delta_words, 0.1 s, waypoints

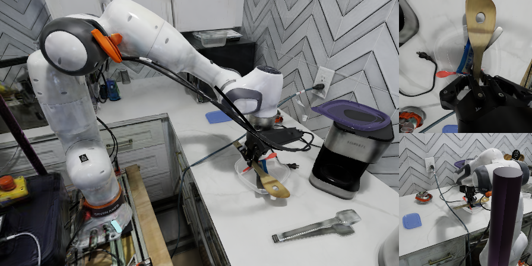R 183 519 531, 0 100 0, -92 0 -38, 25. Camera 578, -2 58 81, 100 3 0

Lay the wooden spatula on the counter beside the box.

R left 2 up 2 cw 1 close 24
